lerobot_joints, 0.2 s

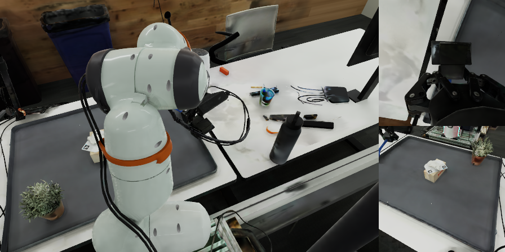R joints -18 16 -16 -124 8 139 -59, 459 -311 94, -2 1 -100, -30 95 2, 58. Camera -210 -4 880, 62 -26 -74, -39 -92 -1
{"j1.pos": -18.1, "j2.pos": 15.9, "j3.pos": -16.4, "j4.pos": -124.2, "j5.pos": 8.3, "j6.pos": 139.4, "j7.pos": -58.8, "grip.pos": 66}

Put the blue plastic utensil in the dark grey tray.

{"j1.pos": -11.7, "j2.pos": 8.6, "j3.pos": -14.9, "j4.pos": -133.8, "j5.pos": 5.1, "j6.pos": 144.3, "j7.pos": -45.1, "grip.pos": 21}
